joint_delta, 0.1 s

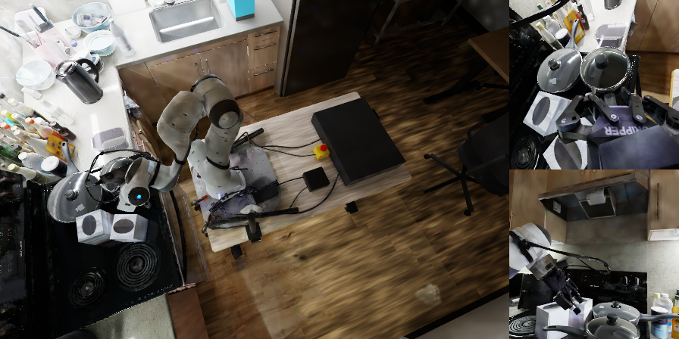R joints 20 -37 -17 -166 -71 131 -48, 393 -77 178, 40 -55 -73, -91 -31 -26, 62. Camera -43 474 1254, -13 -36 -93, -94 35 0

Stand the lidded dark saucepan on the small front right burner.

R499497500500500501499499
